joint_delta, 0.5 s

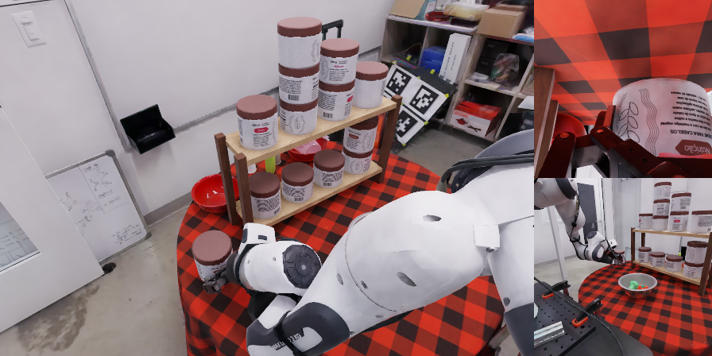R joints 40 75 -16 -85 31 201 2, 742 280 56, 72 6 -69, -8 100 0, 87. Camera 294 493 720, 59 -50 -63, -68 -73 -5

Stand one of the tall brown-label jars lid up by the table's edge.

R511578465595518498522460
